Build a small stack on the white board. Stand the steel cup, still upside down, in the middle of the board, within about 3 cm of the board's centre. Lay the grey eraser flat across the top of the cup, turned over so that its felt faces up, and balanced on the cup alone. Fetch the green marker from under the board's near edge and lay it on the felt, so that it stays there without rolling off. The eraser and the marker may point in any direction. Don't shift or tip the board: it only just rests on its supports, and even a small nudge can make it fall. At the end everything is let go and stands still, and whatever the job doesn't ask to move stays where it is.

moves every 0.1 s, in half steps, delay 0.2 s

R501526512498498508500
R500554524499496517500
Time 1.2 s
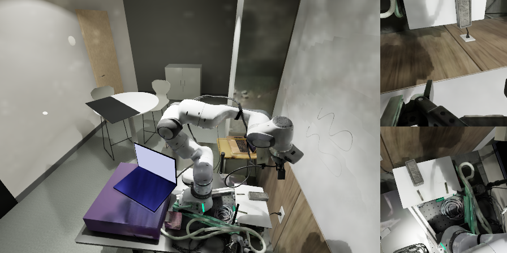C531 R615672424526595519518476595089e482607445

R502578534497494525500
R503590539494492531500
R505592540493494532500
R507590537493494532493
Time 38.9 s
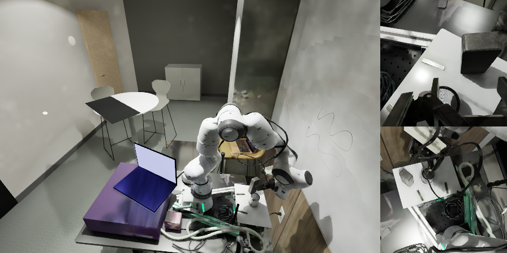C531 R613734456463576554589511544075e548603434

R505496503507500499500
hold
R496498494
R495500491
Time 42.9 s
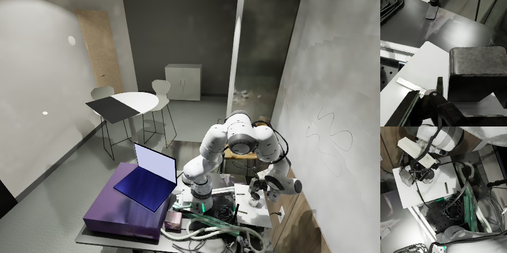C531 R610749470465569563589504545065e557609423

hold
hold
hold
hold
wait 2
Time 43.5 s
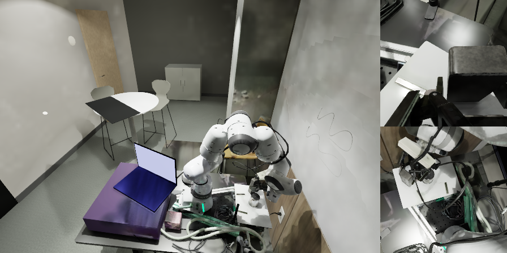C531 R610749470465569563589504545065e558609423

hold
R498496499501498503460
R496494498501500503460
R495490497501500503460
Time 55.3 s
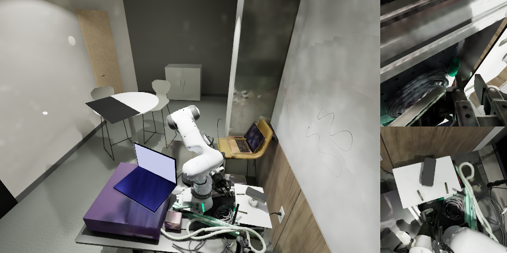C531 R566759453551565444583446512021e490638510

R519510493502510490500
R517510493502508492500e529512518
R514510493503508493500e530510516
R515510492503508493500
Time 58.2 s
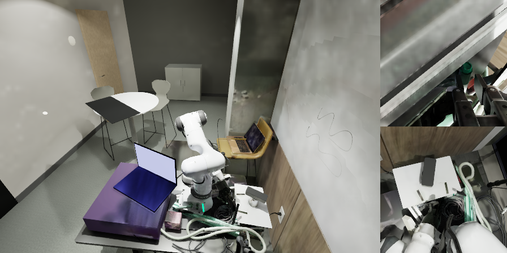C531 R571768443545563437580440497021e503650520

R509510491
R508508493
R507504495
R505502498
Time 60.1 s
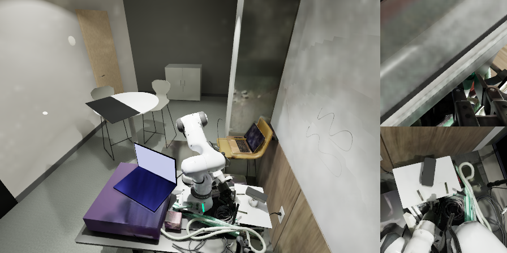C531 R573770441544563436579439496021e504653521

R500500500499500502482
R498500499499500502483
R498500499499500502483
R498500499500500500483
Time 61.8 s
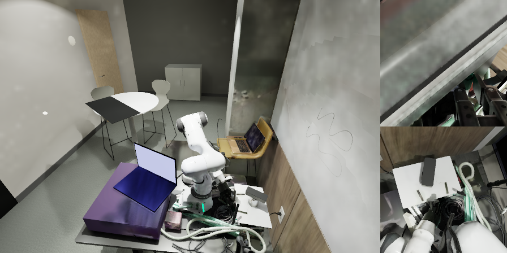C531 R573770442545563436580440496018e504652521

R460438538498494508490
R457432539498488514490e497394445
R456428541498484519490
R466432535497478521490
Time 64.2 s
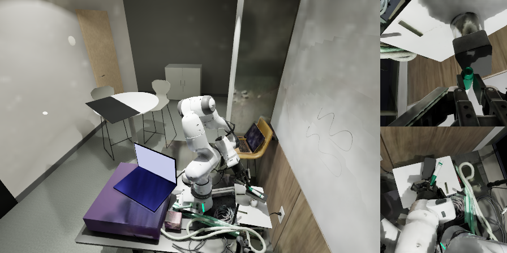C531 R594728448550573454576489565018e510605480

R515506511505490509490
R514502509504494506490
R512502508505494504490e496502503
R512504508505496507490e498502504
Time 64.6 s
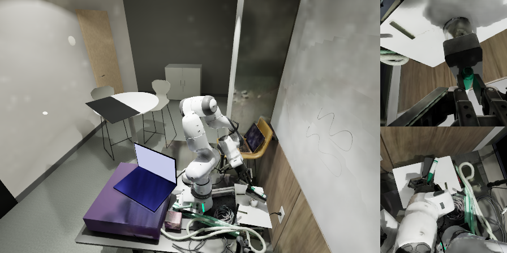C531 R597729450549577459572491569018e512604478

R506504505505498504490
R504500500
R502498496
R498498495
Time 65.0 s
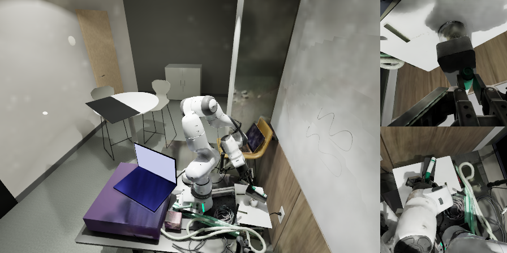C531 R599730452547580463571491570018e512604478

R496498494
R496498494
R498498495
R500498496
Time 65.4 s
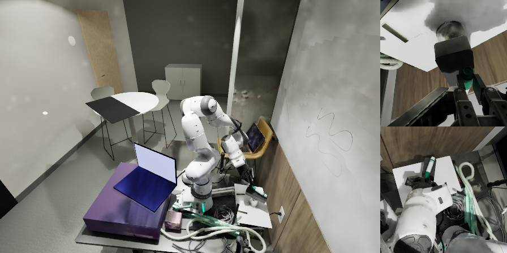C531 R599730452548580463571490570018e512604478

hold
hold
hold
hold
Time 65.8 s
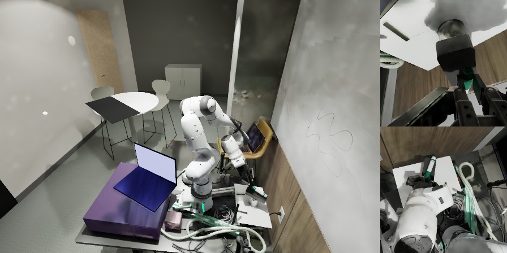C531 R599730451548579462571491570018e511605479

hold
R497508501
R497514501
R498518499
R498520499
R499516497
R499510497e488516530
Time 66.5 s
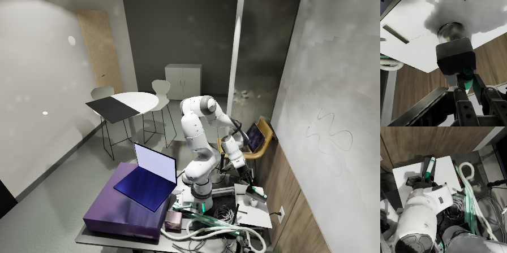C531 R599731452547580463571491570018e511605480

R498504499e489514523
hold
hold
hold
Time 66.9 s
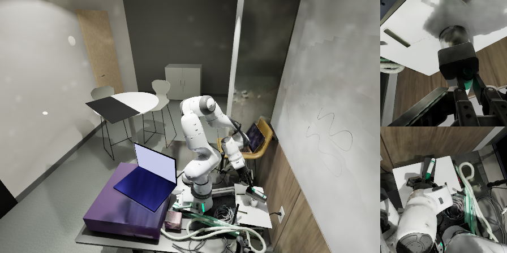C531 R599733451547580463571491570018e511607483

hold
hold
hold
hold
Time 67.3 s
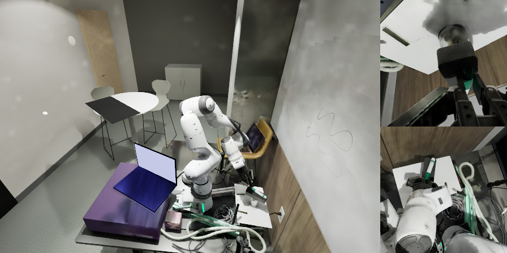C531 R599733451548579462571491570018e510607484

hold
hold
R500500500500500500515
R500500500500500500515
R500500500500500500515
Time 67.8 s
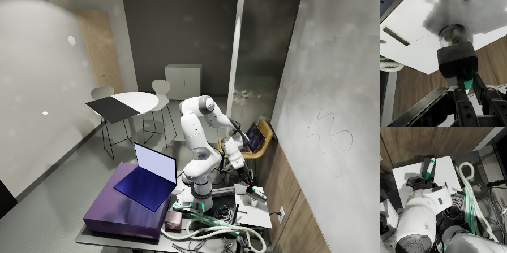C531 R599733451548579462571491570018e510607484

R500500500500500500506
hold
hold
hold
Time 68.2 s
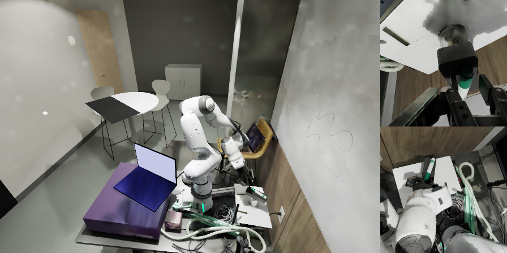C531 R599733451548579462571491570032e510607484

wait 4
R488490507498500495500
R474480517497500488500
R457466526497500479500
R446450530494498471500
R447448523494498471500
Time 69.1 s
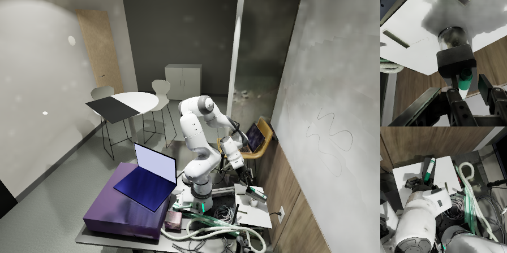C531 R597733453549579463571489570031e507608484

R455450516493498472500
R473462501496500480500
R486474491497502488500
R493484483498504495500
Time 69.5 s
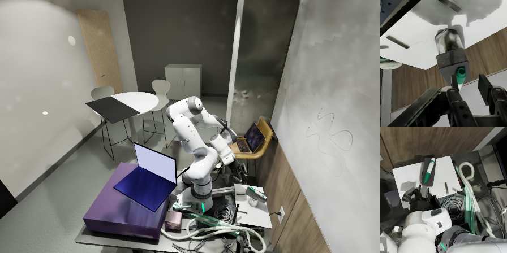C531 R590727459558572462568482571031e493611482

R493490481499506497500
R493492483
R492494485
R492494489
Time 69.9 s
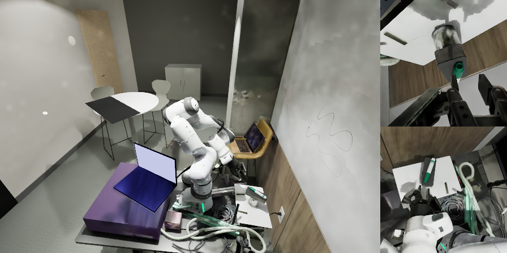C531 R590726459561570462567480571031e488613481

R494496495
R496500500
hold
hold
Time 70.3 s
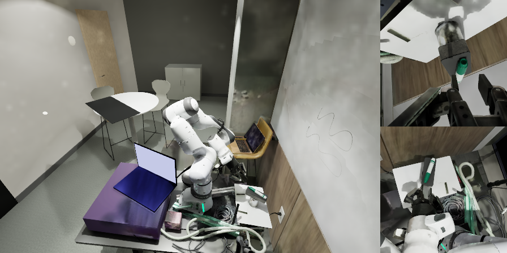C531 R589725458561569461568480570031e488612480

hold
hold
hold
hold
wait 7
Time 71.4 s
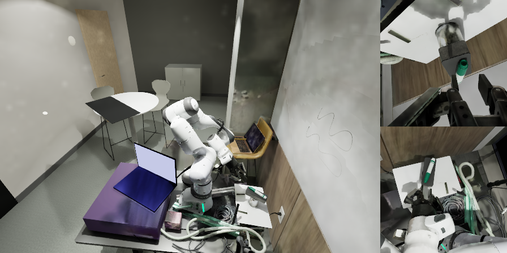C531 R589725458561569461568480571031e488612480

hold
hold
hold
hold
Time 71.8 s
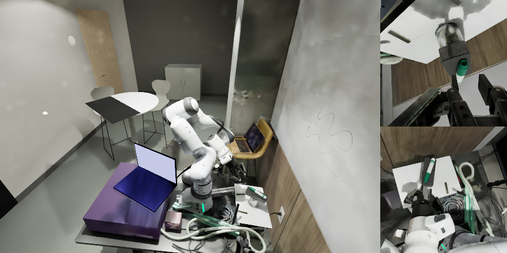C531 R589725458561569461568480571031e488612480

done
